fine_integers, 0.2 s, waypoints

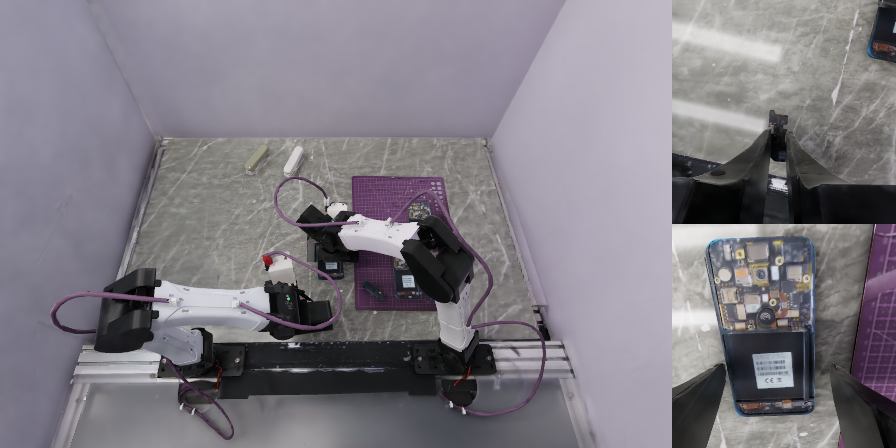R 278 -12 24, 43 -3 -90, -2 -100 2, 84. L 120 110 94, 67 15 -72, 21 -98 -1, 14. Camera -181 10 954, 52 -3 -85, -1 -100 3
27826,-1173,2412,30356,-226,6949,8419,11971,10953,9418,-28203,-2937,-11292,1413

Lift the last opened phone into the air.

27947,-460,2558,31168,-108,2838,8436,11977,11008,9384,-28148,-2944,-11196,0
